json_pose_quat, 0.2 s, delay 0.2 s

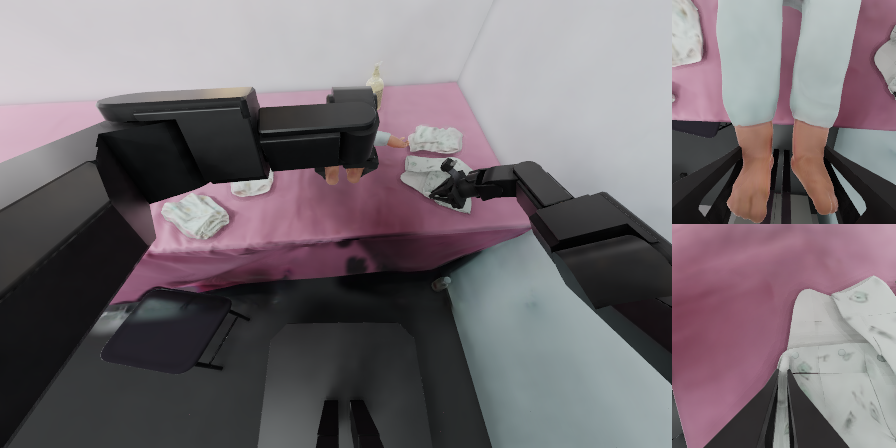R 636 -291 31, 34 55 -76, 85 -52 0, 9. L 564 7 213, 13 5 -99, 9 -99 -4, 81. Base. Camera 220 24 580, 49 0 -87, -1 -100 0
{"right": {"position": [0.636, -0.291, 0.031], "rotation": [0.169, -0.819, -0.458, -0.302], "gripper": 0.009}, "left": {"position": [0.564, 0.007, 0.213], "rotation": [0.021, -0.996, -0.046, -0.068], "gripper": 0.081}, "base": [0.000, 0.000, 0.000]}

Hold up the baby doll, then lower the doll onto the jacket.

{"right": {"position": [0.638, -0.291, 0.035], "rotation": [0.169, -0.817, -0.461, -0.304], "gripper": 0.000}, "left": {"position": [0.607, 0.011, 0.285], "rotation": [0.018, -0.999, -0.040, 0.019], "gripper": 0.041}}
